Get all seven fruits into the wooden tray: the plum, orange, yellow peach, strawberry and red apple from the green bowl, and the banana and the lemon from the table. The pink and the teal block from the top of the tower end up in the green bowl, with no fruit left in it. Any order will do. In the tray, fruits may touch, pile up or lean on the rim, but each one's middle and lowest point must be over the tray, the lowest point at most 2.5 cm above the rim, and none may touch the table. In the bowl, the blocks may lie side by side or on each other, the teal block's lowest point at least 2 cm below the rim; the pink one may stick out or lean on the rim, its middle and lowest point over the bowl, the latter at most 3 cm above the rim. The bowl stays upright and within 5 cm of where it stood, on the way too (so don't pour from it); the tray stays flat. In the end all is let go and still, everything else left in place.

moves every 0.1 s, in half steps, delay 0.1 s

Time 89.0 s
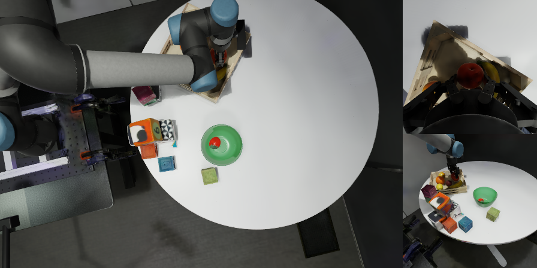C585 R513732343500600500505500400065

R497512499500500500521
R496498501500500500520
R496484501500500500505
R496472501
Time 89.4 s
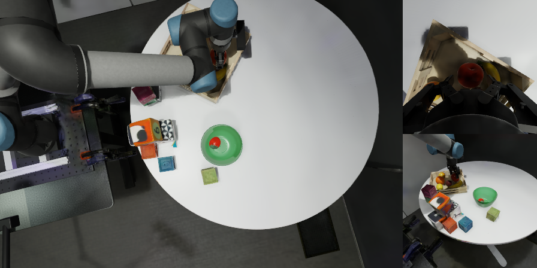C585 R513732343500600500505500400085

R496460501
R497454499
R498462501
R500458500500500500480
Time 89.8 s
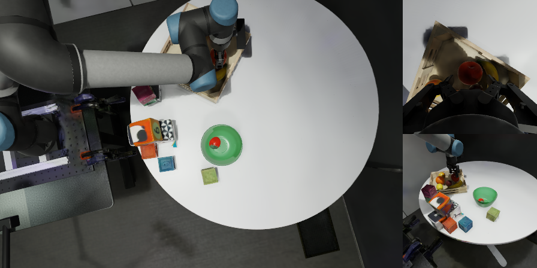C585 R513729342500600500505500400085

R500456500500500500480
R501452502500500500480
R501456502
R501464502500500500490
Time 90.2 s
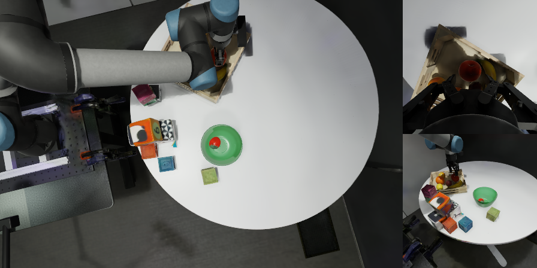C585 R513725342500600500505500400070

R501474502
R501482502
R501488502
R501490502
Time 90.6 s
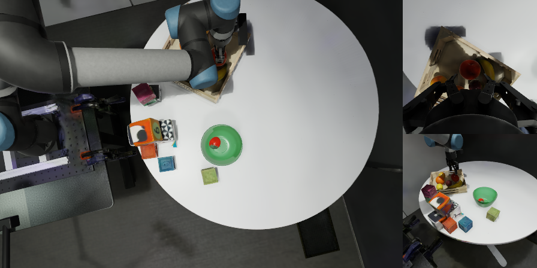C585 R513722342499600500505500400065

R501492502
R501494502
hold
hold
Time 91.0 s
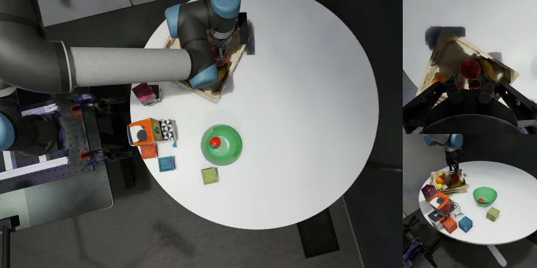C585 R513721342500600500505500400065

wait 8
R508502476499504503500
R527498412500516507500
R550492317500532517500
R564484213501548526500
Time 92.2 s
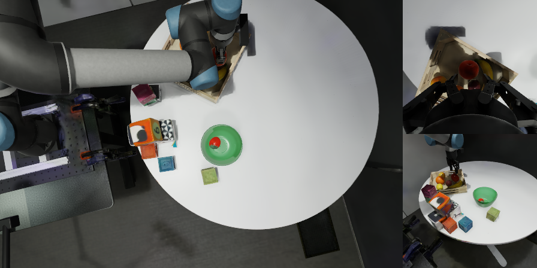C585 R514721339499600500503500400065

R554486244501542523500
R536488304502532518500
R526484260505540521500
R513478206507550524500
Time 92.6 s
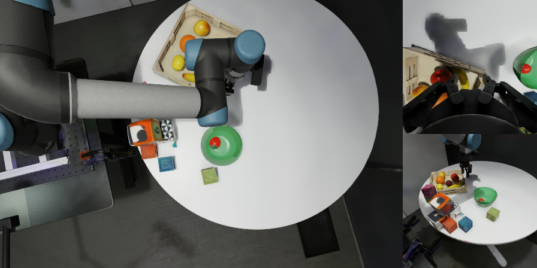C585 R521719311490599501486500401065

R509480245506542523500
R493474212507548524500
R489478288507536517500
R477476288507536517500
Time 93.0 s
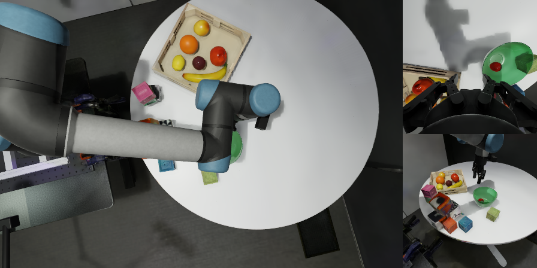C585 R522717280481598506468500405065

R476480325507530514500
R480484371505522511500
R486488415503516508500
R492492452502508503500
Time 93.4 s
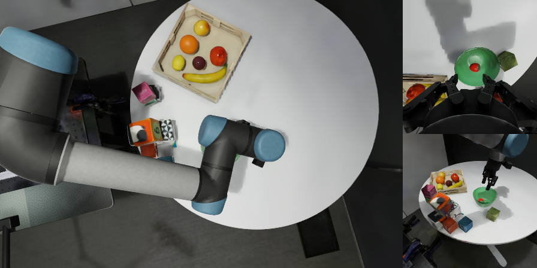C585 R520715259476596511457500410065

R496494473
R497496485
R499498491
R500498493
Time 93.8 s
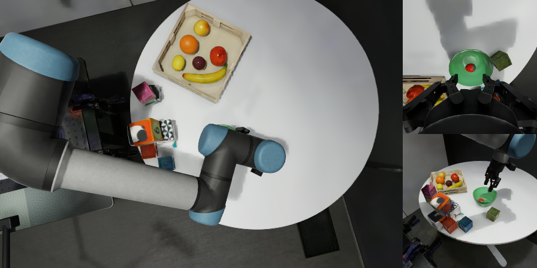C585 R519714255475596513455500411065

R501498497
hold
hold
hold
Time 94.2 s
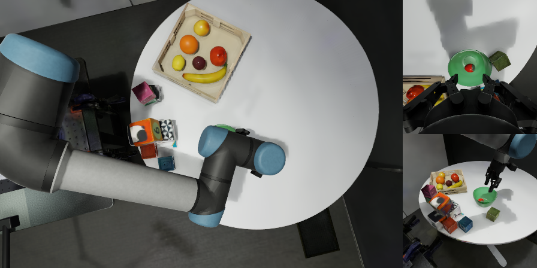C585 R519714254475596513454500411065

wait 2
R499508503504486499500
R498514504506472498500
R496522505511460498500
R494530506513452498500
R494536506515446497500
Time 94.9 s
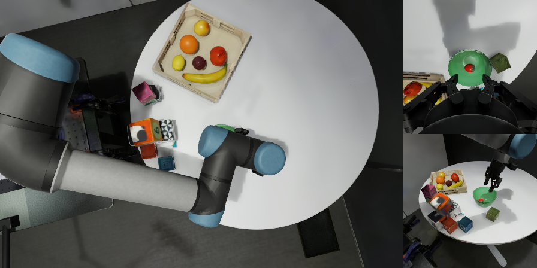C585 R519714254475596513462503407065

R493540507516444499500
R492542510516442499500
R492542510516442499500
R490548510512456499500
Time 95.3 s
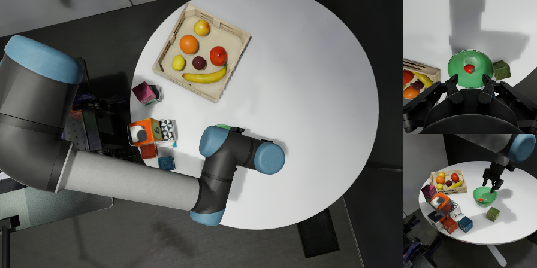C585 R519717255474596513484509402065

R487552509507470500500
R485556510504482502500
R482558510501490502500
R481560511
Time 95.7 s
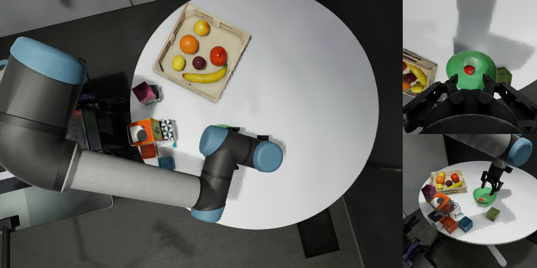C585 R518721255473595513499513401065

R481560511
R482552510
R482552510
R482552510
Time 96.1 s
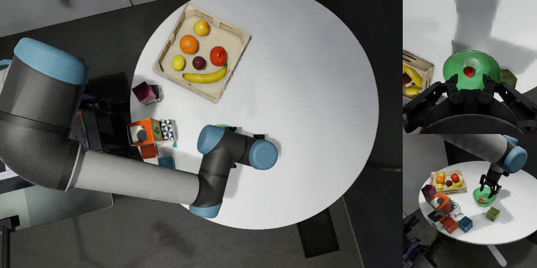C585 R517727256473596512501513401065

R481556508
R480558509
R480560509
R478560510
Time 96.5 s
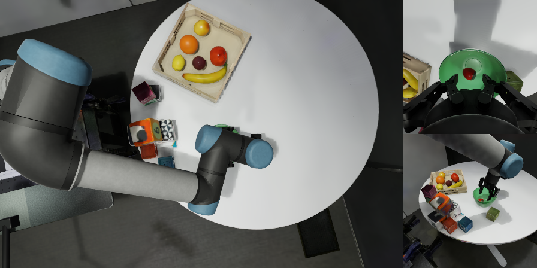C585 R515731257473596512501513401065

R482550510
R484546508
R484542508
R486538507
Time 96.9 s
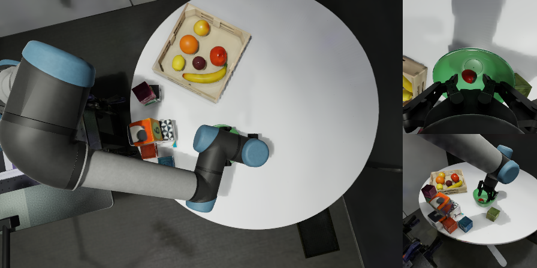C585 R514736257473596512501513401065

R486536507
R487530506502500503460
R490526507502500503460
R492522506502500503460
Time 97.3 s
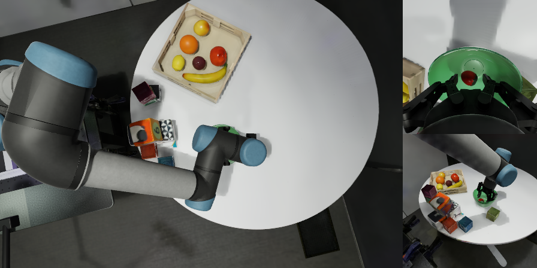C585 R513739258473596512501513401065

R492518506
R492516503499500503460
R492514503499500503460
R492502503499500503460
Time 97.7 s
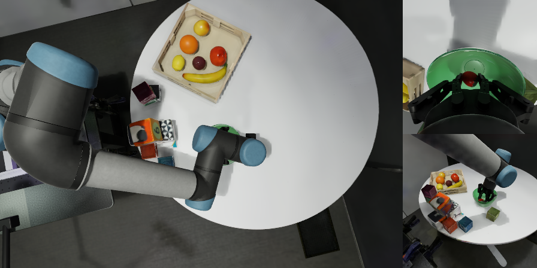C585 R513740258473595513501513401041

R492490503499500503460
R492478503499500503460
R492466503
R495458503
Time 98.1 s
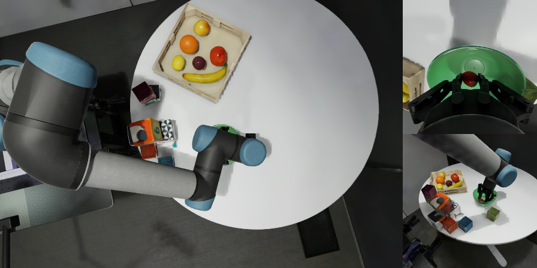C585 R512739258472595513500513401041

R498452501
R501460502
R501458502
R501456502
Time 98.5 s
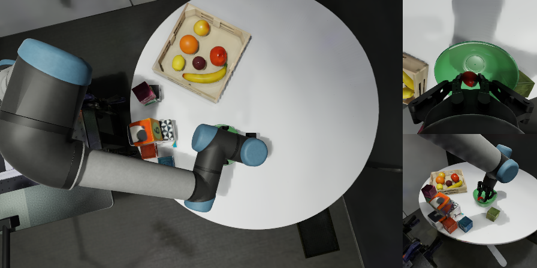C585 R512734258472595513500513401041

R501452502
R501448502
R501446502
R501444502
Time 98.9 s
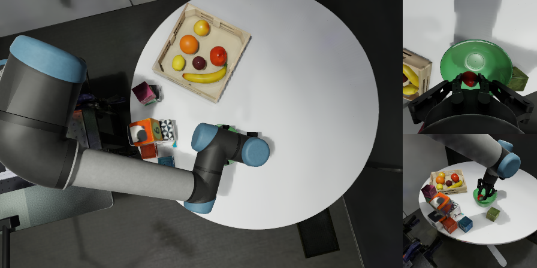C585 R512729258471595513500513401041

R503454501
R503454501
R503454501
R501452502
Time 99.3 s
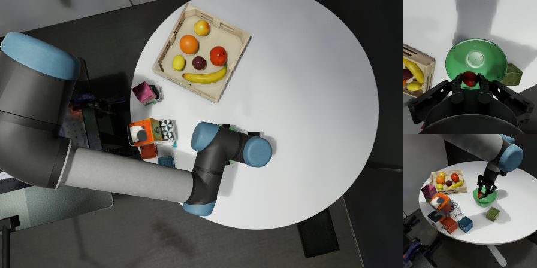C585 R512724258471595513500513401041

R501448502
R501446502
R501446502
R501456502
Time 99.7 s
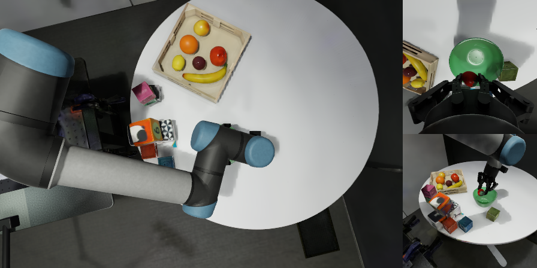C585 R512719258471595513500513401041

R501468502
R501478502
R501486502
R501490502
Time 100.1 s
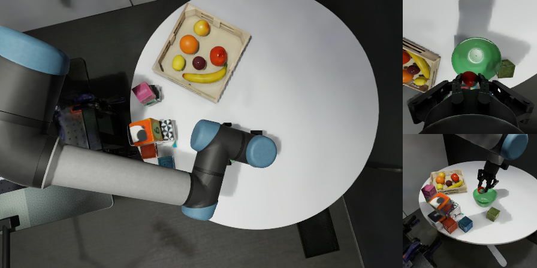C585 R512715258471595513500513401041

R501494502
hold
hold
hold
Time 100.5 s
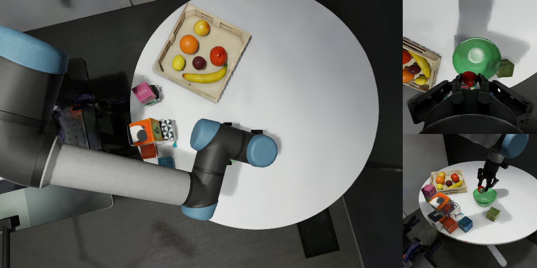C585 R512714258472595513500513401041

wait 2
R512504521501494497490
R538506585499476491490
R568512683498452482490
R593518797497426471490
R578518766498434475490
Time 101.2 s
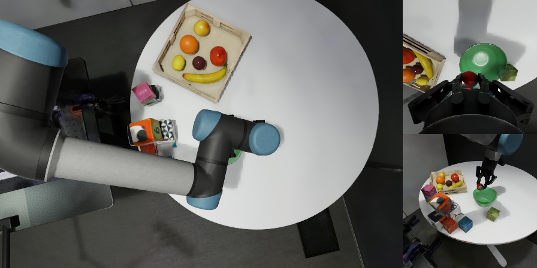C585 R516714267474596510509512401041

R554516705498450482490
R545518762499440477490
R528516701499454484490
R521518795500436476490
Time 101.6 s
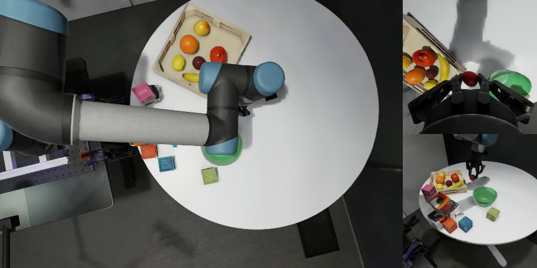C585 R525715298483598503535509407041

R511516737500448483490
R496516797501436477490
R489514727500452483490
R477514748502448482490
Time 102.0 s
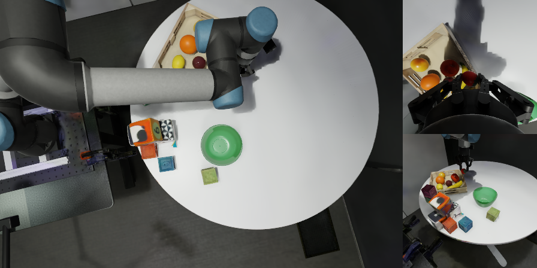C585 R527715329492600500557505418041

R472514712502456484490
R477512658502468489490
R481512604500478493490
R488512557501488497490
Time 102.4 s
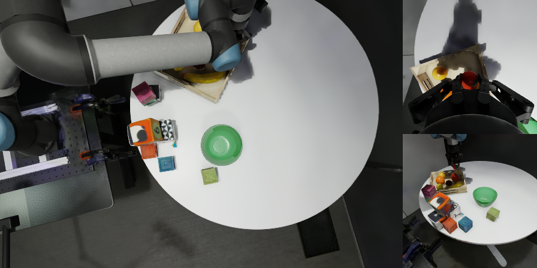C585 R524716355499600500571501430041

R494512526500494500490
R496512512
R498512504
R498510501
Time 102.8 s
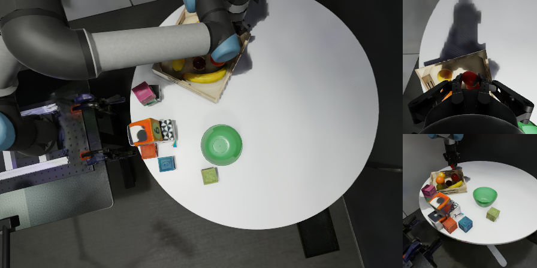C585 R523716360500600500574500432041

R497508499
R499504498
hold
hold
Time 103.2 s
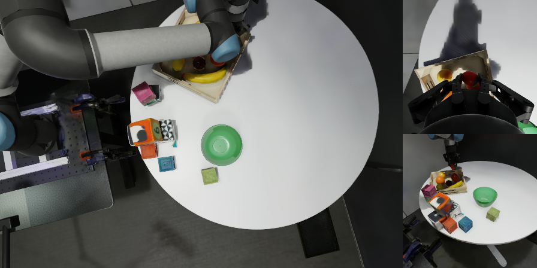C585 R523717360499600500574500433041

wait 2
R502510499
R502522499
R502534499
R499544498
R499550498
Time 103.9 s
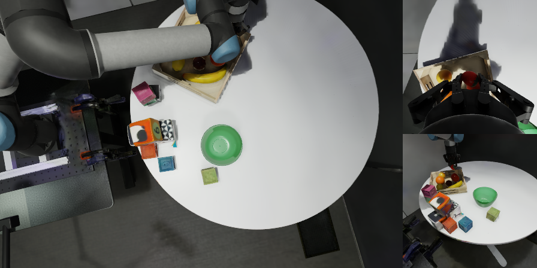C585 R523719360499600500574500433041

R499552498
R499552498
R499552498
R499554498
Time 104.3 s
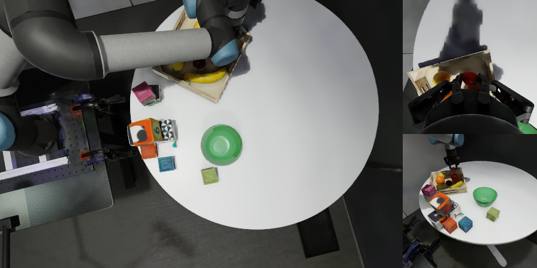C585 R523724360500600500574500433041

R497554499
R497554499
R497554499
R497548499
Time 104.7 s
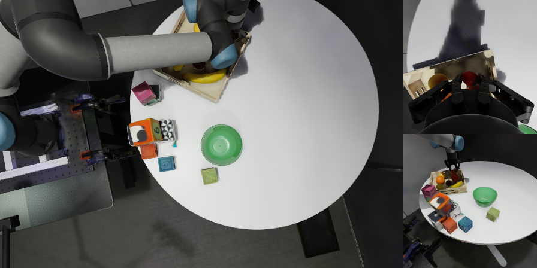C585 R523730360500600500574500433041

R497544499
R497536499
R497530499
R497522499500500500520
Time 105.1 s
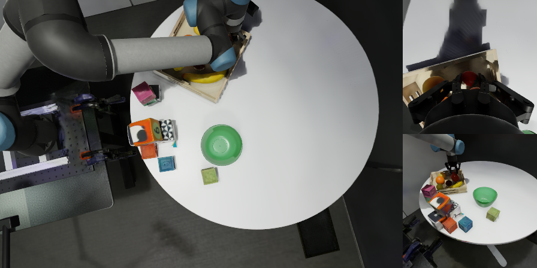C585 R523735360500600500574500433041

R497518499500500500520
R497512499500500500520
R497510499500500500520
R497494499500500500520
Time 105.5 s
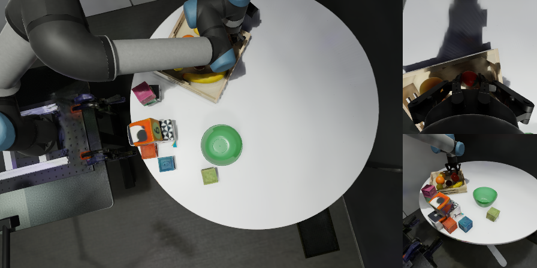C585 R523737360500600500574500433048

R497482499500500500505
R499468498
R499458498
R499448498
